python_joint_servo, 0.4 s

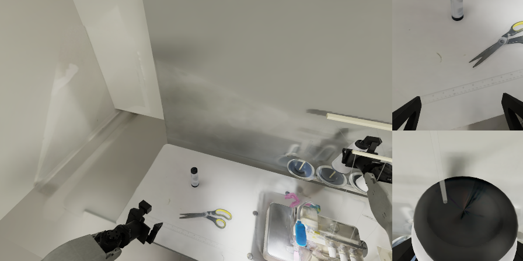R joints -5 -29 -10 74 -26 -20 1, 677 -596 308, 88 -24 -40, -26 -97 0, 59. L joints 10 63 -59 -100 51 7 -6, 456 256 172, 61 -42 -67, -57 -82 -1, 88. Torso joints -122. Base. Camera 155 60 975, 71 2 -71, 0 -100 -2
right.servo_j([-0.095, -0.500, -0.173, 1.297, -0.462, -0.346, 0.016])
right.gripper.move(0.059)
left.servo_j([0.183, 1.096, -1.036, -1.741, 0.895, 0.122, -0.098])
left.gripper.move(0.088)
torso.move(-0.122)
base.move(0.000, 0.000, 0.000)

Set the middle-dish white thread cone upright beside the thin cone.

right.servo_j([-0.086, -0.488, -0.179, 1.338, -0.462, -0.361, -0.040])
right.gripper.move(0.018)
left.gripper.move(0.089)
